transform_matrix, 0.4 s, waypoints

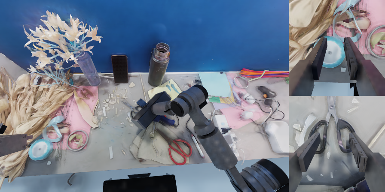R 508 -2 43, 30 30 -90, 71 -71 0, 37. L 391 411 138, 29 1 -96, 2 -100 -1, 21. Camera 306 22 622, 43 -8 -90, -7 -100 6
right matrix: 0.639 0.707 0.302 0.508 0.639 -0.707 0.302 -0.002 0.428 0.000 -0.904 0.043; gripper: 0.037
left matrix: 0.957 0.021 0.288 0.391 0.017 -1.000 0.014 0.411 0.288 -0.009 -0.958 0.138; gripper: 0.021

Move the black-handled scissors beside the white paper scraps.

right matrix: 0.597 0.752 0.281 0.506 0.679 -0.660 0.322 0.000 0.427 -0.001 -0.904 0.017; gripper: 0.091
left matrix: 0.957 0.020 0.288 0.391 0.016 -1.000 0.015 0.411 0.288 -0.009 -0.957 0.138; gripper: 0.020
